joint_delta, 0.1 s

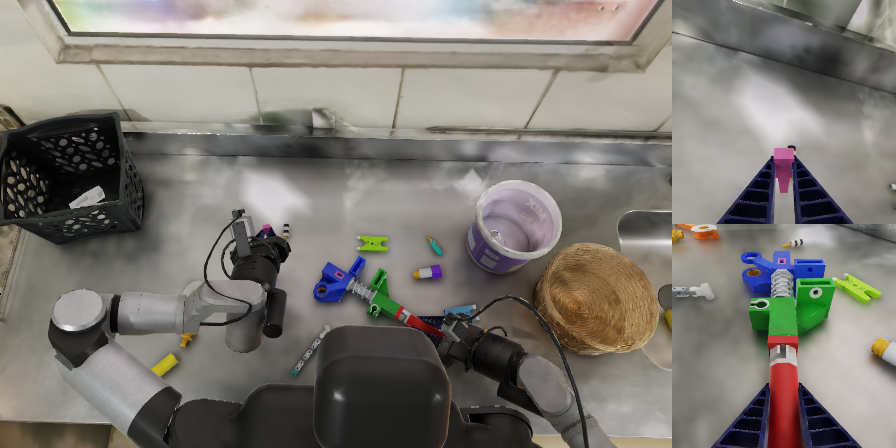R joints 23 -61 5 -127 72 -34 17, 273 -162 28, 45 78 -43, 86 -50 0, 24. L joints -64 73 -71 -140 14 81 -24, 450 182 119, 85 0 -53, 16 -96 25, 16. Camera 7 32 1181, 40 0 -92, 3 -100 1

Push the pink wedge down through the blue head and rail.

R500500500500500500500476 L519454433470340480560484
